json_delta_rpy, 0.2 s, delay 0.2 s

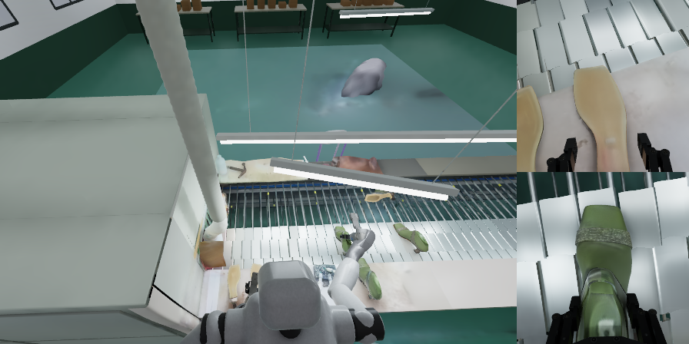R 512 -471 66, 42 -5 -91, -10 -100 1, 49. L 240 111 97, 69 -14 -71, -23 -97 -3, 65. Camera -95 79 1362, 68 0 -74, -2 -100 -2

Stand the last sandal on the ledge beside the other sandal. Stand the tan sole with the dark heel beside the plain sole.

{"right": {"position": {"x": 0.7, "y": -14.7, "z": 2.3}, "rotation": {"roll": -0.1, "pitch": 0.2, "yaw": -0.5}, "grip": 0.16}, "left": {"grip": 0.92}}
